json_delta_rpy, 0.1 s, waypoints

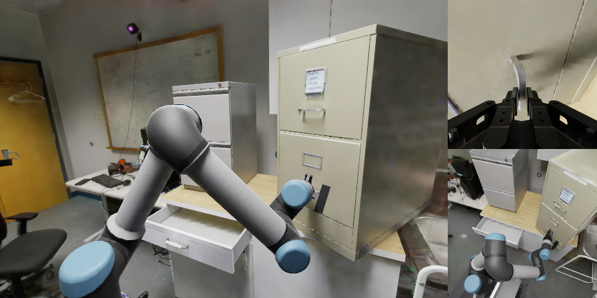R 636 -383 225, 93 8 -35, -36 18 -91, 11. Camera -202 -540 591, 82 52 -22, 52 -85 -5

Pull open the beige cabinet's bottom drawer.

{"arm": {"position": {"x": -15.4, "y": 8.4, "z": -1.0}, "rotation": {"roll": 0.1, "pitch": 0.0, "yaw": 0.0}, "grip": 0.00}}
